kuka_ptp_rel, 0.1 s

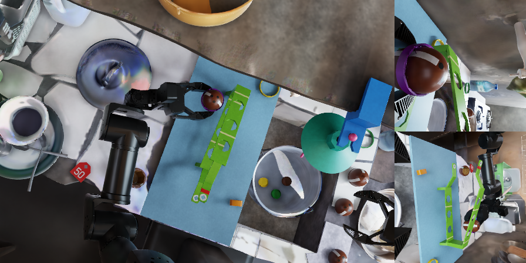R joints 18 -50 -25 -132 -31 30 80, 315 -204 455, 7 89 -44, 100 -9 -2, 82. L joints -11 24 8 -83 6 4 -78, 494 217 310, 37 -89 -27, -92 -38 -3, 60. Camera 217 299 1380, 16 -7 -98, 33 -94 12

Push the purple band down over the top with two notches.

L: PTP_REL {A1 -0.39, A2 -1.24, A3 0.47, A4 1.50, A5 -1.35, A6 -0.75, A7 -1.24}
L: GRIP(18.7)
